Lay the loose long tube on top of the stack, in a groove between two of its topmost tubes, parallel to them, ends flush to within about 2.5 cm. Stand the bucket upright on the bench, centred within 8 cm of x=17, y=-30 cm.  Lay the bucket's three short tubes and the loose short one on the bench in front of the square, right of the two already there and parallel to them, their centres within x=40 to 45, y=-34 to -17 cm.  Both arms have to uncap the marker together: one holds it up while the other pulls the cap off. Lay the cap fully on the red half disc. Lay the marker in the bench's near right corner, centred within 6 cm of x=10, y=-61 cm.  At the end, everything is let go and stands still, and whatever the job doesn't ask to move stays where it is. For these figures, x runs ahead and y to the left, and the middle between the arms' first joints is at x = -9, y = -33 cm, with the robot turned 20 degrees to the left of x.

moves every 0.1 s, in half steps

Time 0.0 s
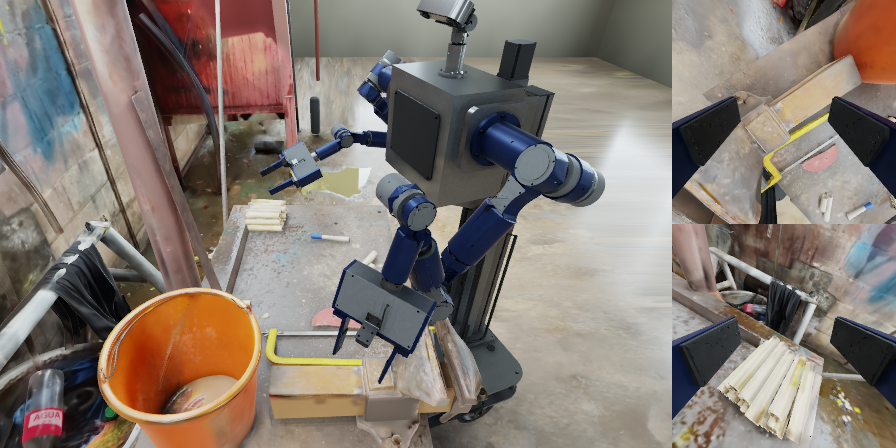C535 R436662551413537468456472585087e564646614 L511653364475596489415484550086e548642396

R500502497499500499500e499502499
R500512486494500494500e492506494
R503522472489500489500e486512489
R506530455483498483500e479518482
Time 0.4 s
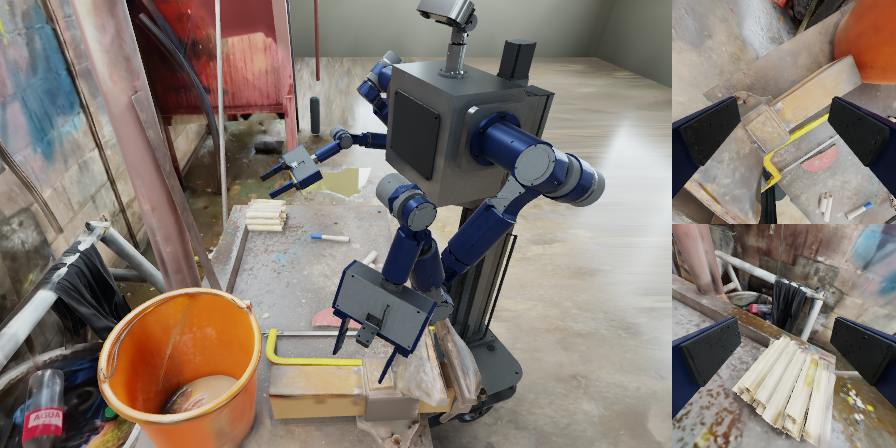C535 R437665546415540465455481587087e562648612 L511653364475596489415484550086e548642396

R510536436477496477500e472522475
R516538417473496470500e465526467
R526540395469494466500e456528462
R537536376469488463500e453528459
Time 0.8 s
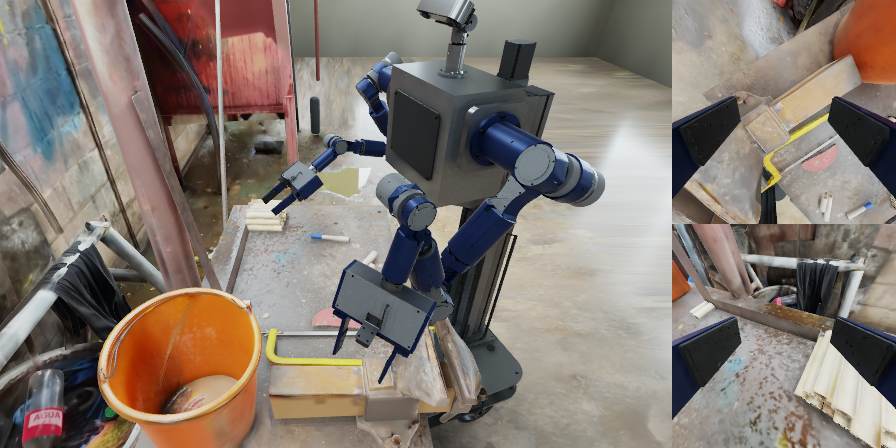C535 R443674526428549451450513586087e554653605 L511653364475596489415484550086e548642396

R551526359470484462500e445528453
R569516346472480458500e439524450
R589506340476474456500e434522448
R605496342480470458500e431516445
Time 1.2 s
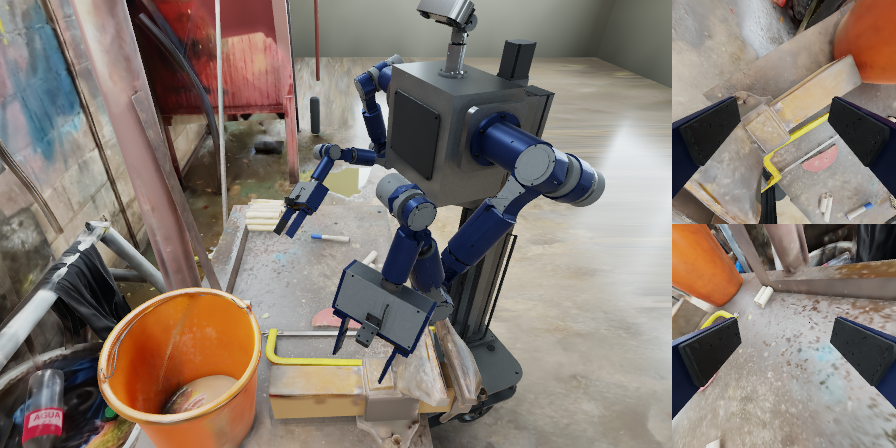C535 R460676492456557430448547571087e541658593 L511653364475596489415484550086e548642396

R627488347486466458500e427512443
R640482366494462460500e422506442
R653482390503458466500e419500442
R657486420511458472500e421492443
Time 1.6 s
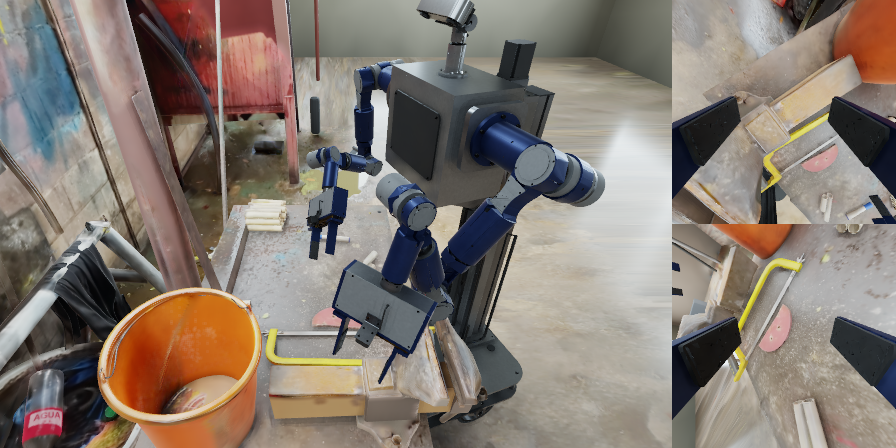C535 R492673465496562422448565555087e525659581 L511653364475596489415484550086e548642396

R657494451520456477500e418486443
R646506482527458487500e419480445
R626520513534462494500e422474448
R607532540538464501500e425468450
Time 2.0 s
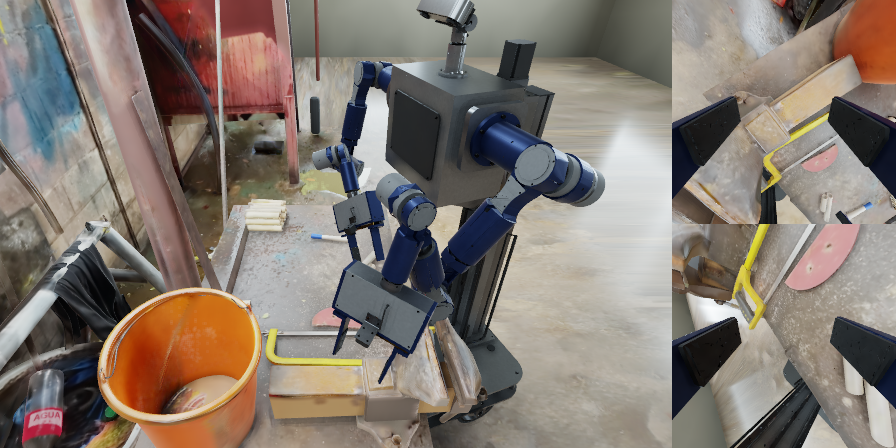C535 R524675463525576440439560551087e509654569 L511653364475596489415484550086e548642396

R579540559541468510500e429464455
R547548575542474517500e435462458
R518548583541478521500e442460462
R496544583538482524500e446460466
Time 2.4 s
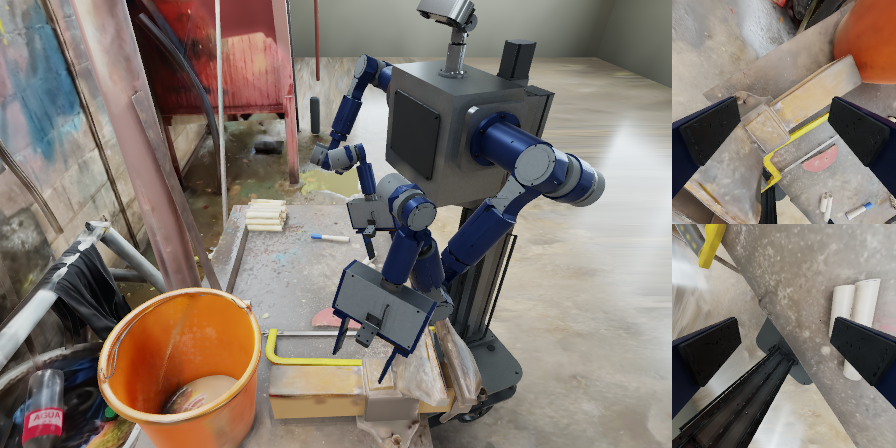C535 R534684479524593472423536554087e495646559 L511653364475596489415484550086e548642396

R474538579535488527500e452460469
R465532572531492528500e459464473
R459526564527494527500e466466477
R459518549521496521500e473474484
